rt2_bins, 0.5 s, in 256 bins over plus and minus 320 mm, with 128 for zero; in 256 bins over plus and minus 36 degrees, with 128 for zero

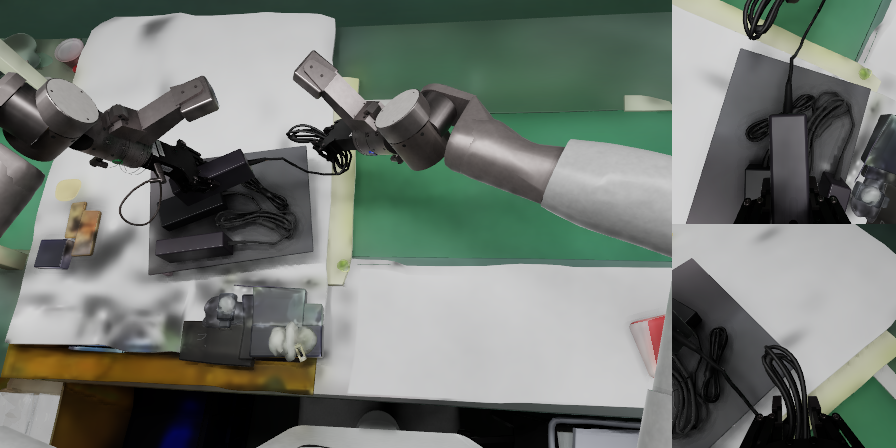R 550 102 205, 41 57 -71, 82 -58 0, 25. L 462 296 230, 17 -33 -93, -90 -44 -1, 32. Camera 148 -1 832, 35 11 -93, 4 -99 -10

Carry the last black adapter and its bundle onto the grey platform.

0 128 137 125 129 128 131 255 133 138 124 128 129 125 255
